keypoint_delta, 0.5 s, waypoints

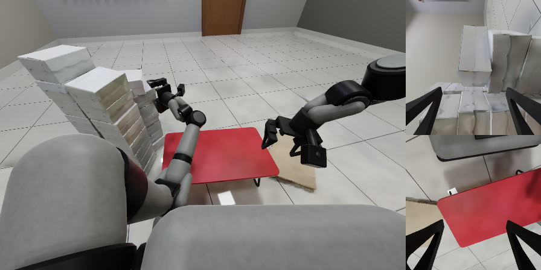R 226 330 267, -21 98 3, -97 -21 14, 88. L -219 308 569, -78 0 62, 1 100 1, 90. Base. Camera 545, 0 71 70, 100 0 0

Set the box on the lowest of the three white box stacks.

R500500500505501499496499503 L509498494499504501501495502 B500500500
